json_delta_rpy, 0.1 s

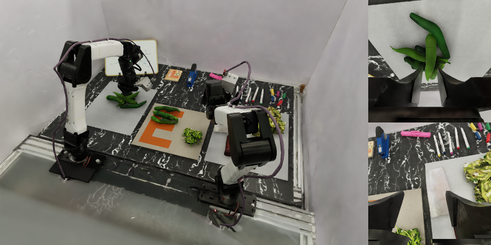R 360 -195 142, 93 -5 -37, -11 -98 -14, 88. L 370 263 77, 0 -6 -100, -100 5 -1, 29. Camera -427 -285 829, 66 21 -72, 30 -95 -1

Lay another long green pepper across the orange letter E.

{}
